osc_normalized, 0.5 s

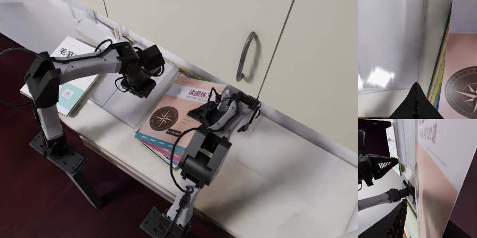R 330 -96 143, -15 85 -50, 3 -50 -86, 26. L 311 101 114, 12 -4 -99, 7 -100 4, 0. Camera -168 -391 1266, 37 26 -89, 58 -82 0

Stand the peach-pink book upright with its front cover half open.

[-0.001, -0.003, 0.003, -0.014, 0.006, 0.000, 1.00, -0.014, 0.319, 0.145, 0.006, -0.147, 0.003, 1.00]
